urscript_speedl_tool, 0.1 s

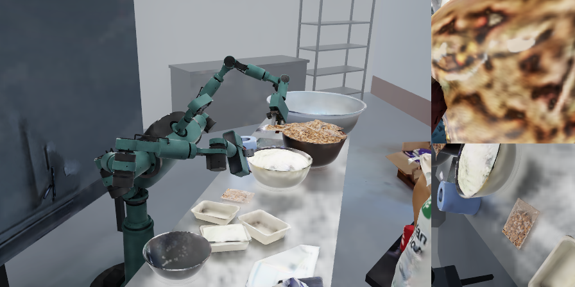R 115 582 1410, 39 53 75, 19 75 -63, 86. L 281 577 1799, -23 69 -69, 41 71 57, 59. Base. Camera 876, 0 34 94, 100 0 0

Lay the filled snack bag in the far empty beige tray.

speedl(in_tool([0.014, -0.036, 0.081, 0.51, 0.05, 0.33]), a=5) # right
rq_move(0) # right
speedl(in_tool([0.025, -0.118, 0.157, 0.60, -0.22, -0.22]), a=5) # left
rq_move(199) # left
set_base([0.000, 0.000, 0.00])
